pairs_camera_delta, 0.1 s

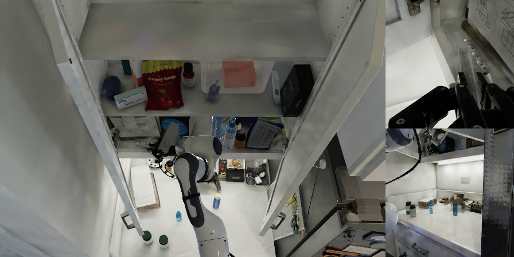R -184 87 1381, -81 6 58, 33 -77 54, 18. Camera 1744, 1 -56 -83

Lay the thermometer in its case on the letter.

position x=+0 y=-2 z=-8 rotation rx=+0.3 ry=+0.0 rz=+0.2 grip=-18
